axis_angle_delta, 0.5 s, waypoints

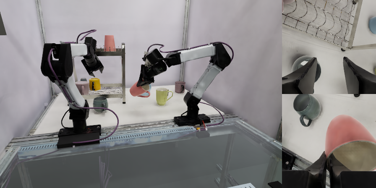R 138 -21 203, 71 52 -47, 36 -85 -38, 4. L 305 212 248, 84 -9 -54, 16 -90 41, 44. Camera -824 188 469, 92 -22 -31, -23 -97 0

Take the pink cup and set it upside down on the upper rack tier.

right position: 1.4 1.0 4.6; rotation: 0.57 -0.81 0.12 21.0; gripper: 0.0
left position: -5.5 -5.6 0.9; rotation: -0.55 0.82 0.13 19.9; gripper: 8.9
